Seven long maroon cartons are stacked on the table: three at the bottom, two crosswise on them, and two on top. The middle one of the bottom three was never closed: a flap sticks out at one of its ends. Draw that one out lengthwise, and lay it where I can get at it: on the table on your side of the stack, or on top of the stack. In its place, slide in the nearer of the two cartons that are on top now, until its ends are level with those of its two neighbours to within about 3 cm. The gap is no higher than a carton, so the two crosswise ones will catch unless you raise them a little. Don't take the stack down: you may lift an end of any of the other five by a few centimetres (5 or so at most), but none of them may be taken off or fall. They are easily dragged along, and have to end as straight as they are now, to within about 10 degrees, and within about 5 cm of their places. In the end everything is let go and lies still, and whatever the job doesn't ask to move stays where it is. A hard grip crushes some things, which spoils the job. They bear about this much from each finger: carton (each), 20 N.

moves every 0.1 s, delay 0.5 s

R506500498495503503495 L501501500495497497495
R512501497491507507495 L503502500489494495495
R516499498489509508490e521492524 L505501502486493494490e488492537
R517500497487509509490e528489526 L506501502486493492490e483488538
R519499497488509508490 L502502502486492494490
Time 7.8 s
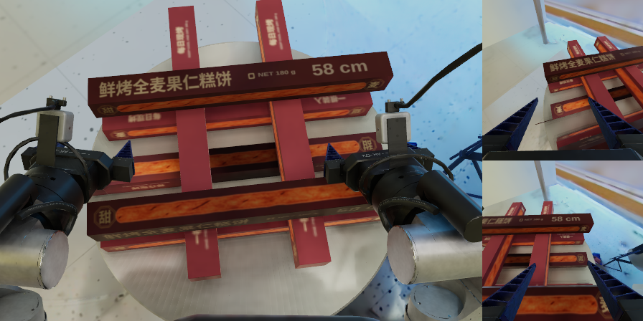C569 R555670324487561578599502515104e565663221 L444670325511559580599497488103e434664218

R518499497488510509490 L503502502485491494491
R517500497487510509490e528484520 L504501502486490494494e475480533
R518500497487510509490e548477514 L506502502487489493500e448469528
R519502495487510507490 L500504500487488496500
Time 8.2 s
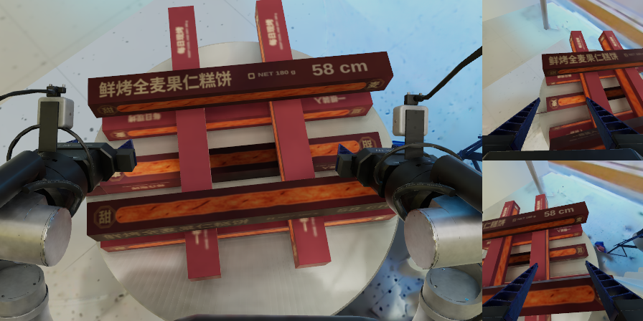C569 R560671322488570570599514503094e569661228 L445671324510571570599487498093e433662229

R518502496487511507490 L502503501488487497500
R516502496487511508490e531476508 L504502501489486497500e478470523
R517502496488512507490 L502502502490485497500
R515503496488512506490 L503501502491485497500
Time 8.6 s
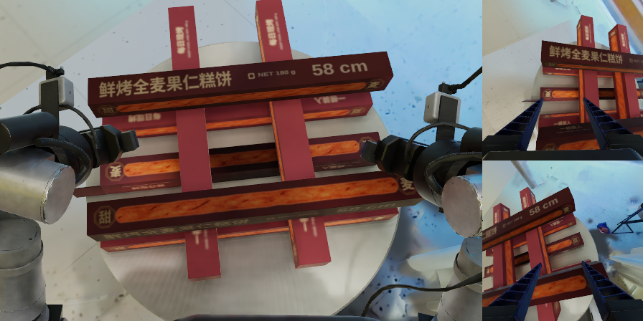C569 R567671321486580558595527485080e579655237 L448672324510583555596478516083e427655243

R513503495488512506490e519479506 L503501501491484497500e493477518
R515503496488513505490 L502502501492484498500
R515503496489514505490 L503502502493484499500
R512503495489514505490 L504504501492483498500e502483515
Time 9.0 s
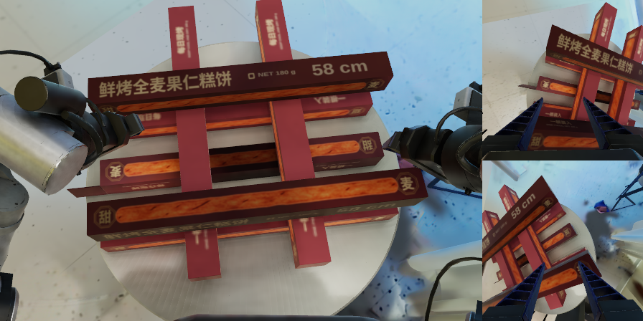C569 R574671319484588544587534464065e594645241 L450673324506591541588476540083e414642254

R513503495489514504490e513482505 L503505501493483499500
R512503496489515504491 L503507502494483499500
R512504496489515504495 L507510500493483498500
R511504496489515504500e507484506 L508513500493483498500e509493510
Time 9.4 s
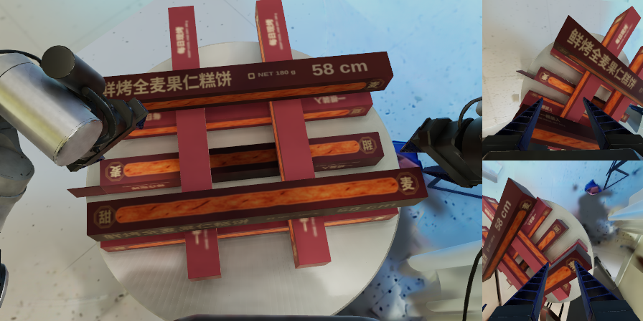C569 R580673317483593532574533442051e600638243 L452674325502595530575479563083e414634261

R512504496489515503500 L508516500493483499500e509493509
R512504496489515502500 L508520501494483500500
R510503495489515503500 L510524500495482500500
R511503495489515503500 L509530499496482500500
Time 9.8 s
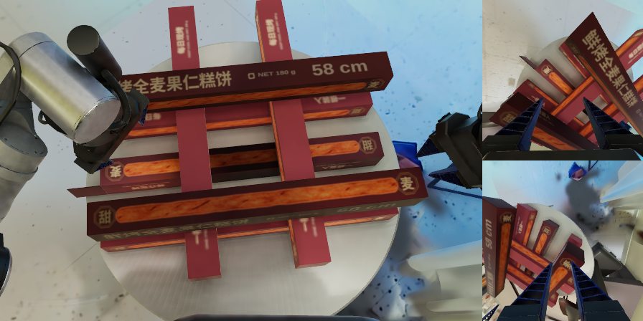C569 R585674315482596520557527422038e604632246 L454676325498598520555484582083e416630266

R511504495489514503500 L509533499496483501500e511501504
R507502497494508502500 L506522498497490500500e503495504
R505501498496506501500e507487501 L502517501498492501500
R504501499495507501500e507485501 L499519502499489502500
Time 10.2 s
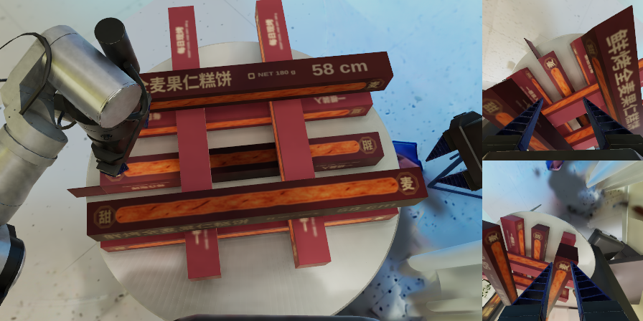C569 R590676313481598509536516408037e606627248 L457684326495599510531492595083e421628269

R507502498495506500500 L505520499498491501500
R503501499497504501500 L506516499498493500500e506498503
L504513499499494500500e504496504
Re507488498 L500510501499495501500
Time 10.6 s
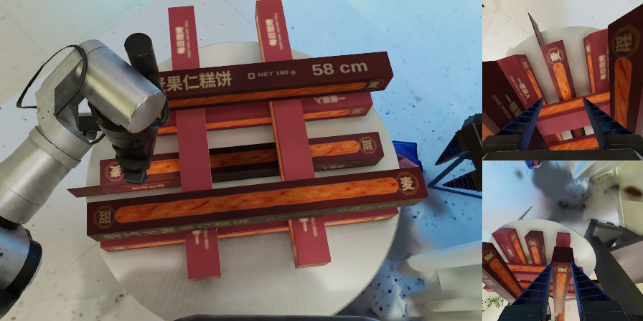C569 R593677311477597501520505402037e607623251 L460694325493600505511496599083e426629270

Re508486497 L498508501499495501500
R503500499 L503507500499497501500
L504506499500498500500
L504506500500497500500
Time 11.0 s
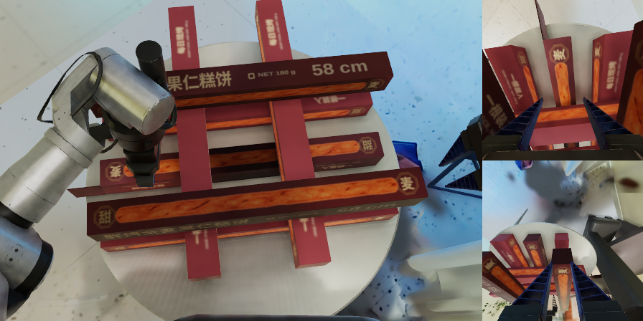C569 R595678311476597497512500401037e608619251 L461701325491600501498498600083e429630271

Re508485497 L504506499499497500500e503496503
Re508483497 L504506499e503495504
R503501498 L499503501500499501500
L496501501
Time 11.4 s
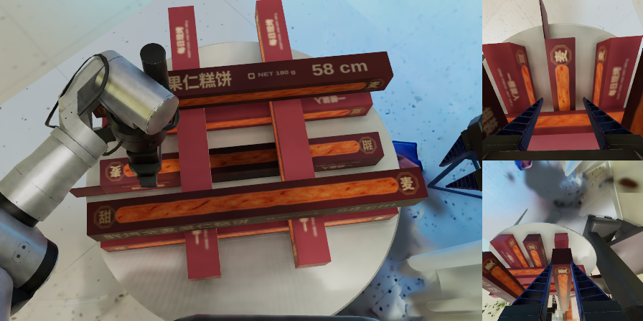C569 R595677311476597497512500401037e610616251 L461704326490599500492499600083e430630271

L498500501
hold
hold
hold
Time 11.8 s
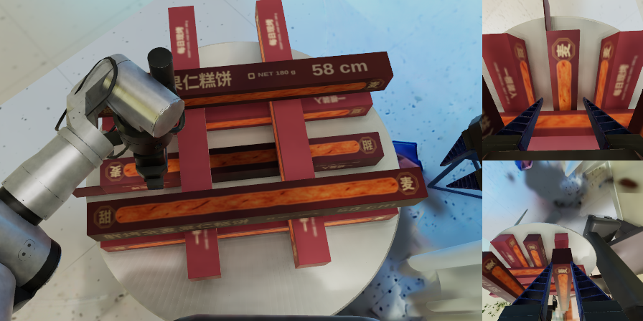C569 R595677311476597497512500401037e611613250 L463707325490599499489500599083e432629272

hold
hold
hold
R498515501 L499508501
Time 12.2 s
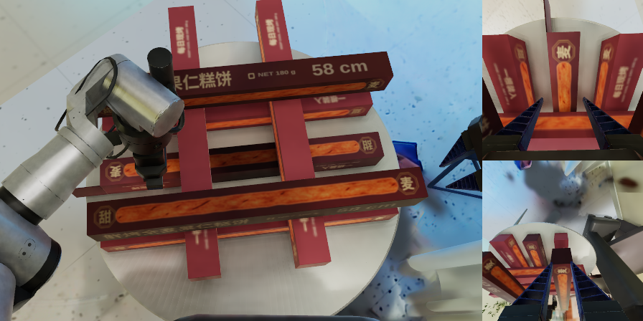C569 R595677310476597497512500401037e611613250 L462707325490599499489500599083e432629272

R496530501 L498515502
R496529498 L501514499
R489520497 L504516498500500499500
R481516498 L504519499
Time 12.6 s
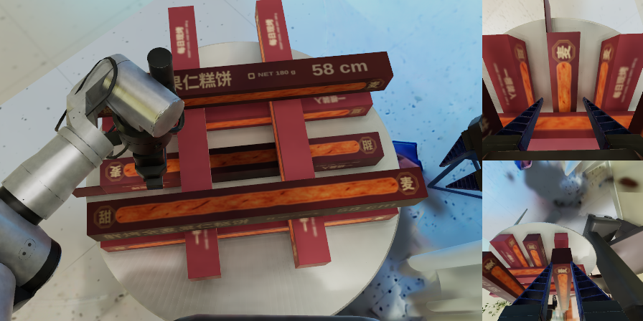C569 R595677310476597497512500401037e611613250 L462707325490599499489500599083e432629272

R474511495e500503497 L504517497499500499495
R474504495e502500497 L505511497499501500495
R484501496 L504506498499501500490
R486501497 L506503498499501499490
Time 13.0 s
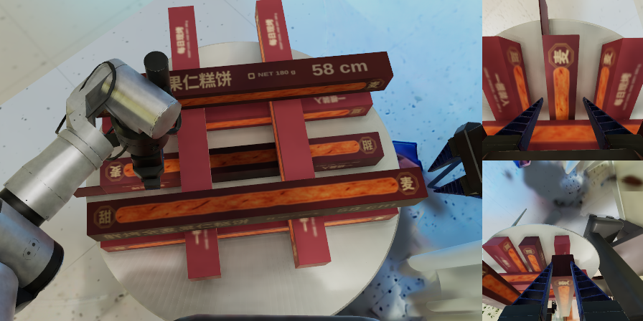C569 R593686311476597497512500401037e610616250 L460711327489599499487499599083e433630272

R486501497 L506501499500501499490
R485501497 L507500499500501499490
R489501497 L507500499500501499490
R493502498 L506501498500501499490
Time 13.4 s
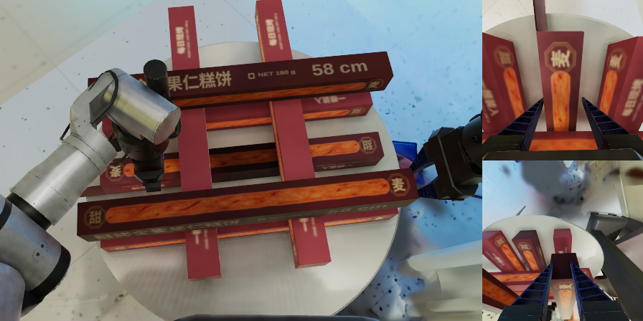C569 R583689310476597497512500401037e610618249 L459717327489599499486499599077e434631271

R501502499500500500540 L505501498500501499490
R505501500500500500540 L503500499500500500490
R506501500500500500531 L502500500500500500490
R506500501500500500512 L502500500500500500490
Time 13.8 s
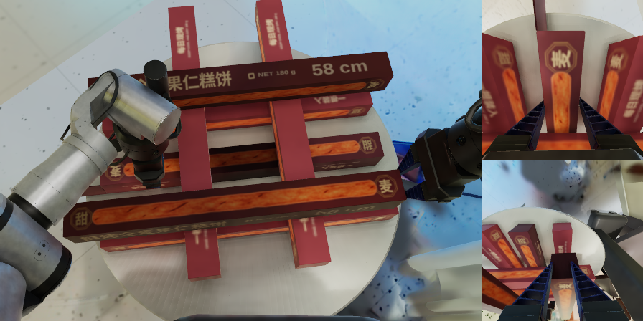C569 R577689309476597497512500401037e610618249 L459717327489599499487500599062e435631271

R506500501e502494501 L501500500500500500495
R506500500e502493501 L500500500500500500495
R505500500 L500500500500500500495
R502501500 L500500500500500500505
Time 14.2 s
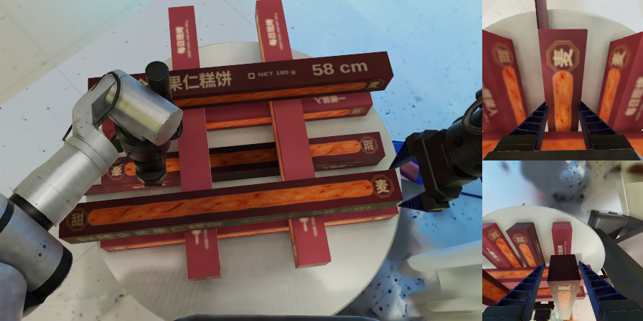C569 R577689309476597497512500401074e610619249 L460717326490599499487499599052e435632271

hold
hold
hold
R502515500
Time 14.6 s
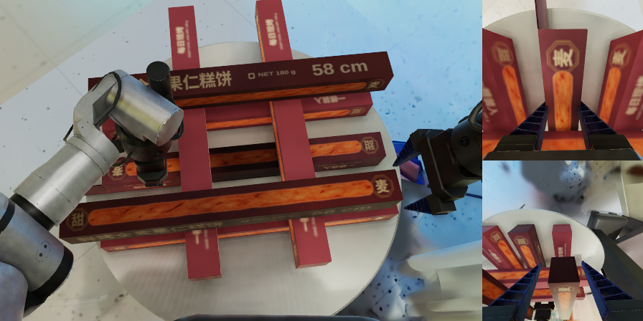C569 R580689309476597497512500401081e611617249 L461717326490599499487499599052e435632271

R503530500
R502528497
R502527497
R502530499
R501531497
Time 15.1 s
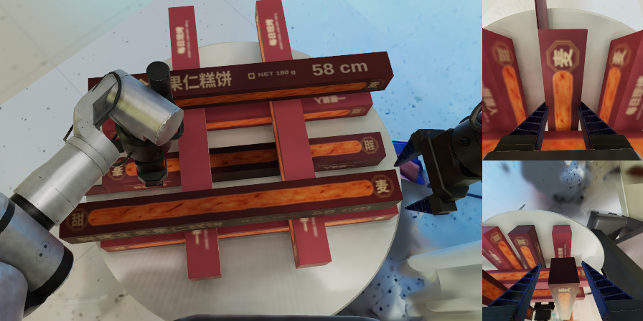C569 R580690310476597498512501401081e610617249 L461717326490599499487499599052e435632271

R501521498
R500517498
R499516499
R497515498
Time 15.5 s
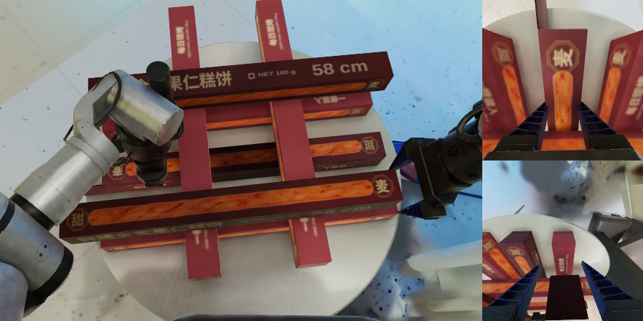C569 R581702310476597498513501401081e608622249 L461717326490599499487499599052e435632271

R498512499
R499510499
R500508499
R499507499
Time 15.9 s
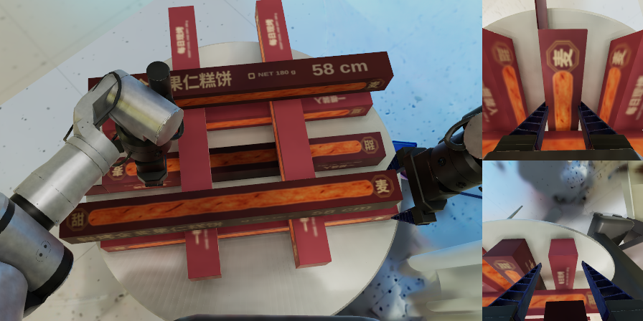C569 R580711310476597498512501401081e605626250 L461717326490599499487499599052e435632271

R499505499
R499505499499500500495
R500506499499500500495
R499506499500500500490
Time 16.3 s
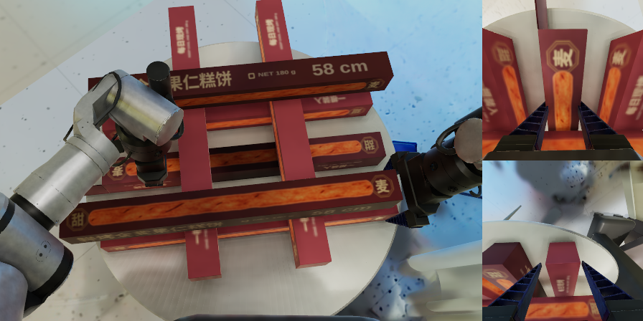C569 R580715309476597498512501401081e604628250 L461717326490599499487499599052e435632271

R500504500500500499490
R500502499499500500490
R500500499500500500490
R500500499500500500490
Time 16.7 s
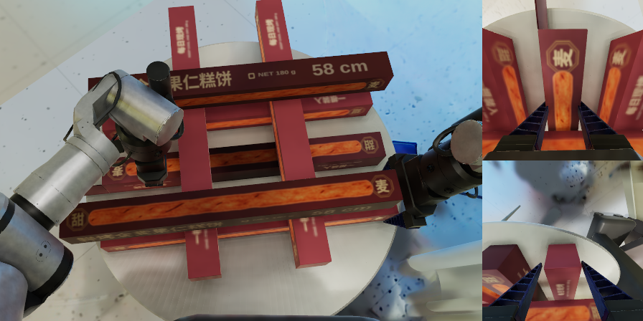C569 R579717309476597497512500401079e602629251 L461717326490599499487499599052e435632271

R500500499500500500490
R500500500500500500490
R500500500500500500490
R500500500500500500490
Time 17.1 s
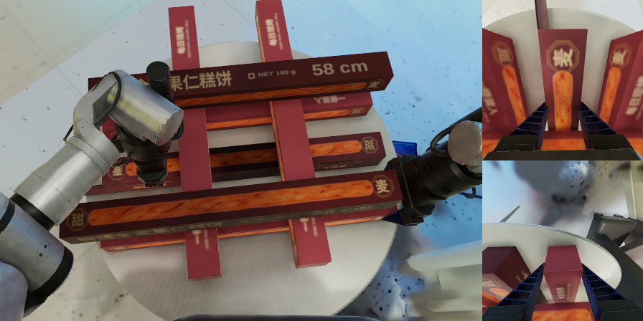C569 R579718309476597497512500401065e602629251 L461717326490599499487499599052e435632271

R500500500500500500495
R500500500500500500495
R499495500503500499495
R499490500506500499505
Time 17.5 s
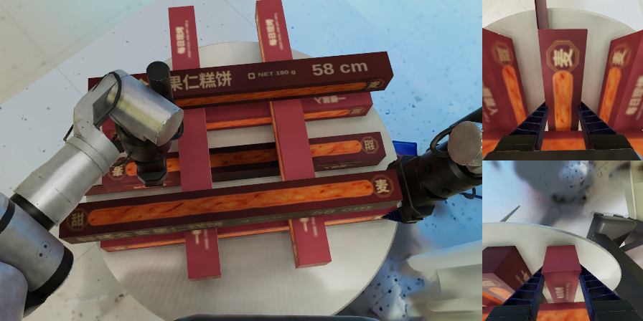C569 R579718309476597497512500401056e602629251 L461717326490599499487499599052e435632271

R499487500508500499500
R499487500508499499500
R498487500507499499500
R498488499507499499500
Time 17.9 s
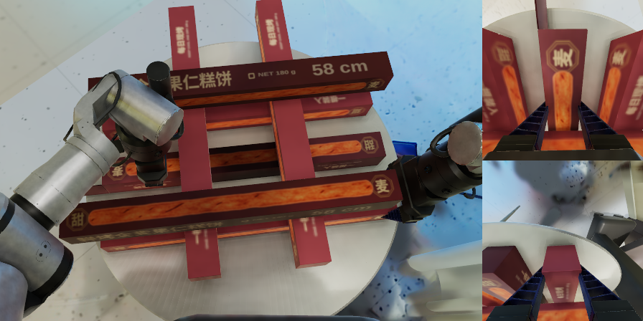C569 R579718309476597498512500401055e603629250 L461717326490599499487499599052e435632271

R498493499505499500500
R499498499
hold
hold
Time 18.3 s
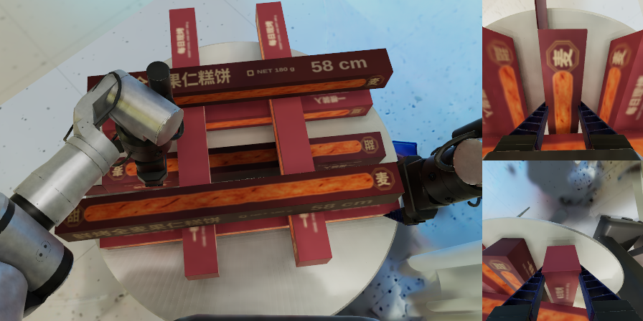C569 R579713309478597508512511401056e609627243 L461717326490599499487499599052e435632271

hold
L485500497
L470500495
L464500495499500501500
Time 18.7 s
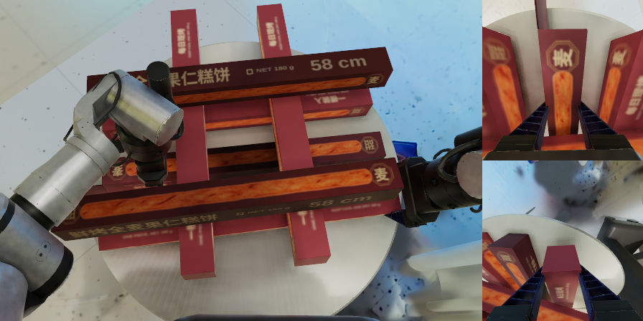C569 R578711309479597513513516402056e611626240 L461717326490599499487499599052e434632271

L465500495
L463500495
L459499495
L460499495
L460499496
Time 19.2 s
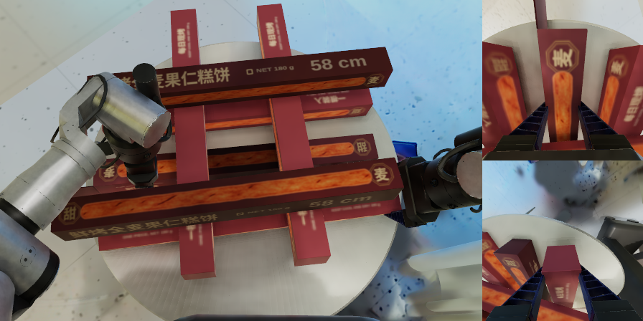C569 R578711309479597513513516402056e611626240 L455717325490600499488500599052e429632269

L460499496
L461499496
L460499495e483501488
L468499496e488501491
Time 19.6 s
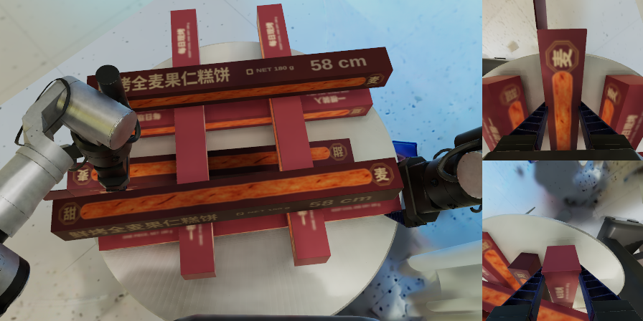C569 R578711309479597513513516402056e611626240 L441717323490599498489501599052e420632266

L483499498500498500516
L493499500500499500516
L509499502500499501510
L524498505
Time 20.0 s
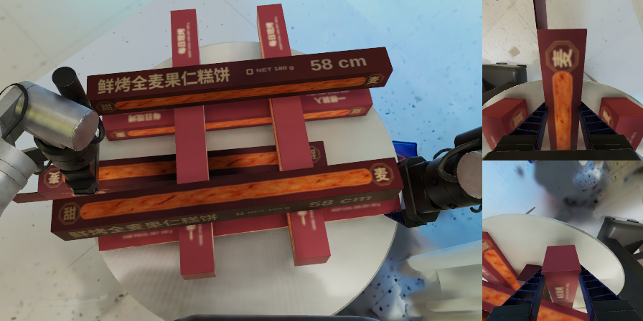C569 R578711309479597513513516402056e611626240 L427718322490600499489500599052e413631263

L529499504
L528499504
L531499504
L536498505
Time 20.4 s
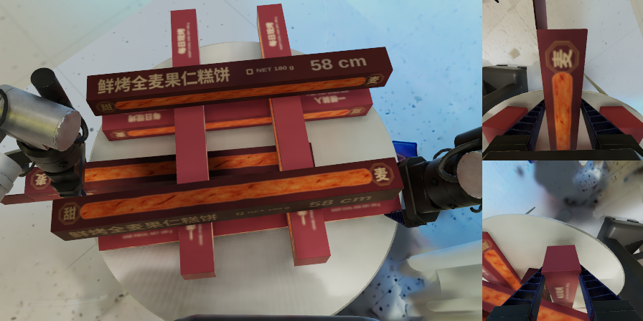C569 R578711309479597513513516402056e611626240 L422718321490599498488500599067e411632261

L520499503
L520500503
L527500504
L537498505
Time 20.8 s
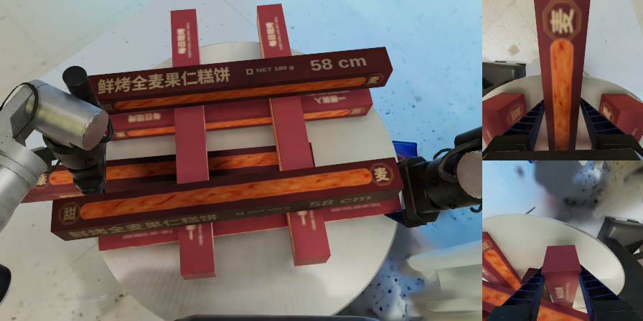C569 R578711309479597513513516402056e611626240 L434717323490599499487500599067e417633264

L519499503
L519499503
L527500504
L527499503
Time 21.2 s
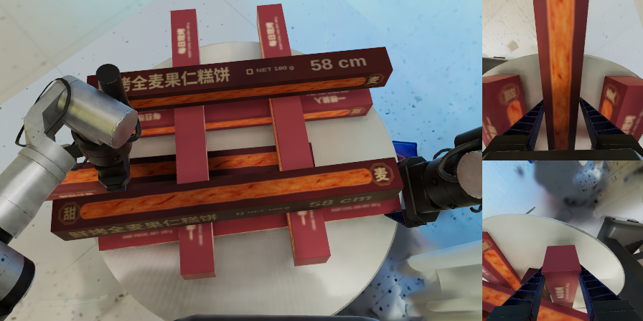C569 R578711309479597513513516402056e611626240 L445717324490599499487500599067e424633267

L508499502500500500495
L498500501500500500495
L499500501500500500490
L499500501500500500490
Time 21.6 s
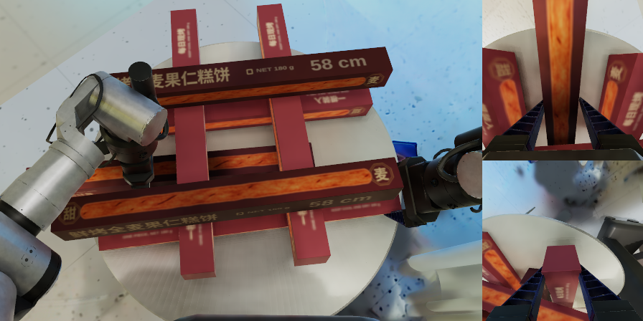C569 R578711309479597513513516402056e611626240 L457717325490599498488500599067e431633270

L500500500500500500490
L500500500500500500490
L500501500500500500490
L500501500500500500490
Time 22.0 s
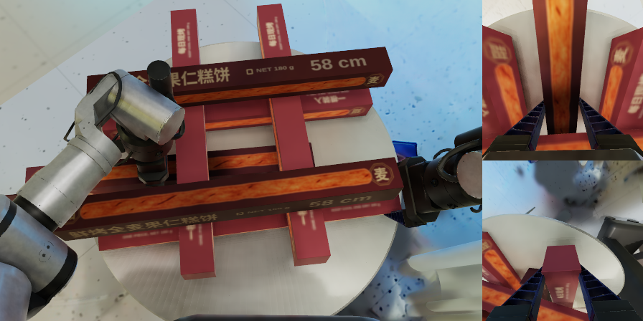C569 R578711309479597513513516402056e611626240 L461717326490599498488501599062e436632271

L485500498500500500495
L470499496500500501495
L465499496500499502495
L467499496500499501505e480505491
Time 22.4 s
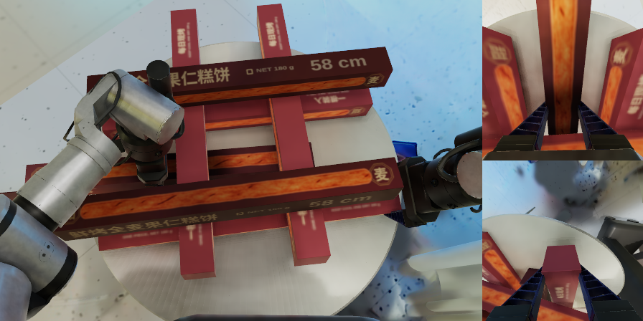C569 R578711309479597513513516402056e611626240 L461717326490599498488501599052e436632271

L464500495e478504489
L461500495
L462499496
L460499496
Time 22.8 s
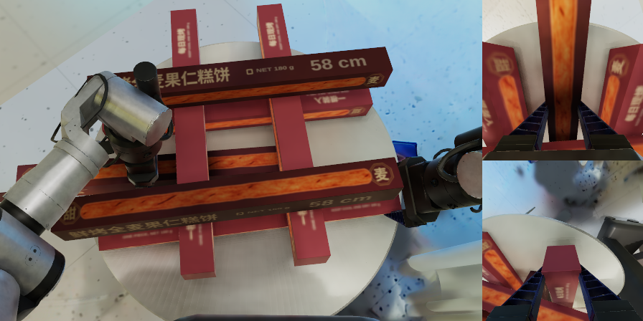C569 R578711309479597513513516402056e611626240 L455717325490599499489500599052e431633269

L461499496
L462499496
L461499496
L461499495
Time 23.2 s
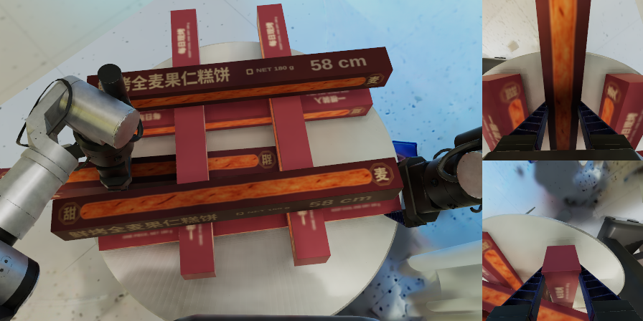C569 R578711309479597513513516402056e611626240 L442717323490599498489501599052e422634266

L461499495
L459499495
L460499495
L461499495
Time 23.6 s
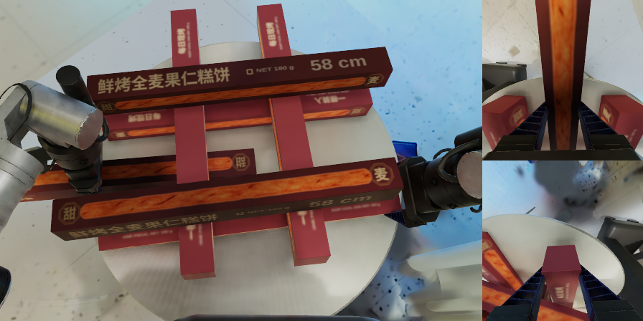C569 R578711309479597513513516402056e611626240 L428717322490599498489501599052e414633262

L460498495
L460498495
L460489495e490495494
L458480494e487491493
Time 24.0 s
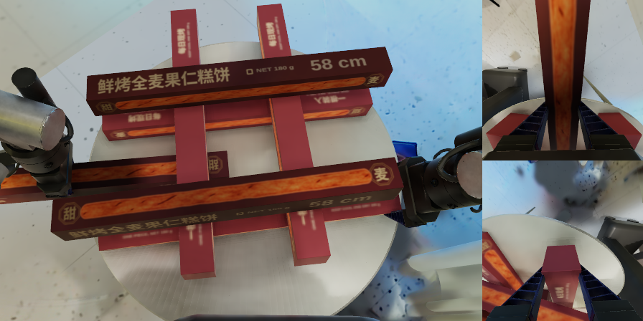C569 R578711309479597513513516402056e611626240 L414717320490599498489500599052e408631259

L471461496
L485447498
L494440503
L494440502
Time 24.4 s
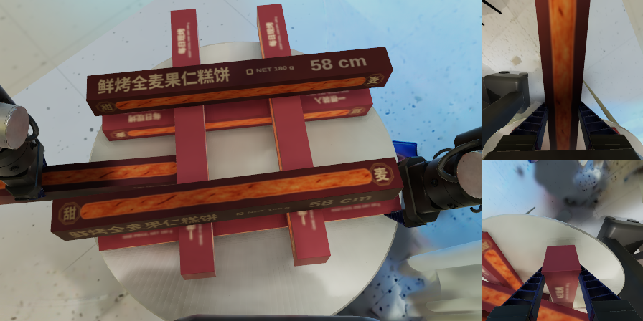C569 R578711309479597513513516402056e611626240 L401717318490599498489501599052e403629257

L494446502
L494452502
L495473501
L495490501
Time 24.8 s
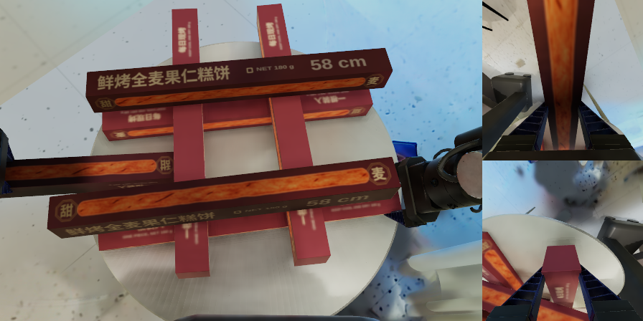C569 R578711309479597513513516402056e611626240 L392701317490599497488501599053e397623254

L496498498
L496498498
L496498498
L495497499
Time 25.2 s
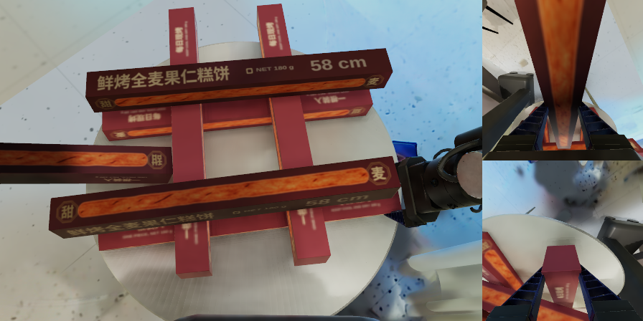C569 R578711309479597513513516402056e611626240 L391681317490599498488501599053e394616254

L497498499
L498499500
hold
hold
L497493499500500497500
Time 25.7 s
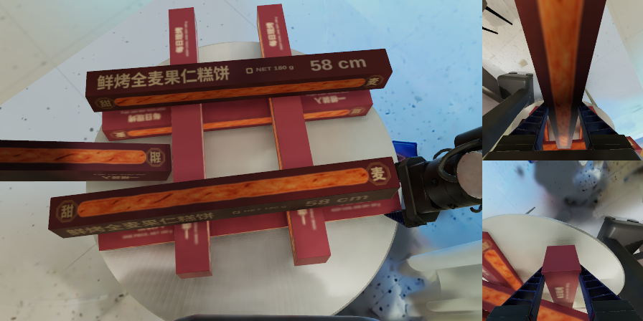C569 R578711309479597513513516402056e611626240 L391680317490599499488500599053e393615254

L496486499501500494500
L495482501502499493500
L496483500501500493500e494482499
L497483500501500492500e494480499
L496483501501499492500
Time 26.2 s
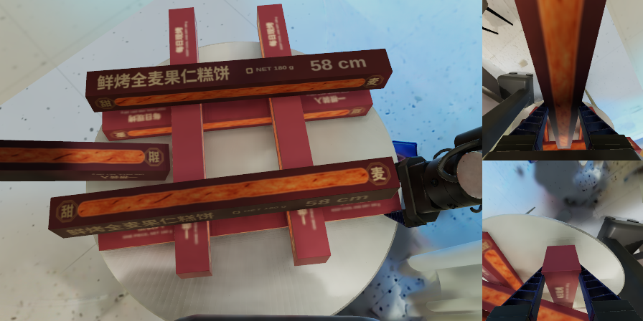C569 R578711309479597513513516402056e611626240 L390680317490600498488501599053e393614254

L499484501501499491500
L500482501502499491500
L500482501502499491500
L501483501501499491500
